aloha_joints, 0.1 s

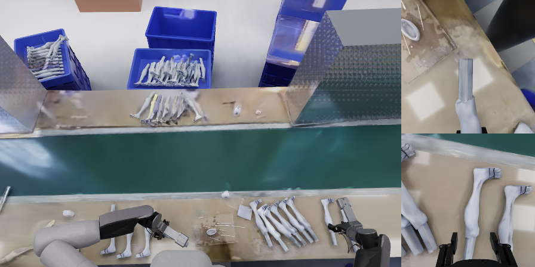R joints -61 63 57 -81 23 41 50, 248 -680 105, 34 -10 -93, 11 -98 15, 51. L joints -82 56 110 -128 -6 39 -60, 239 129 77, -7 -11 -99, -86 51 1, 32. Camera 78 -29 1309, 49 -2 -87, -3 -100 1
[-1.429, 0.970, 1.927, -2.231, -0.102, 0.674, -1.045, 0.45, -1.065, 1.092, 1.002, -1.411, 0.397, 0.707, 0.877, 0.73]

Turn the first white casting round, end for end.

[-1.269, 0.994, 1.760, -2.279, -0.370, 1.056, -0.779, 0.00, -1.065, 1.092, 1.002, -1.411, 0.397, 0.707, 0.877, 0.73]
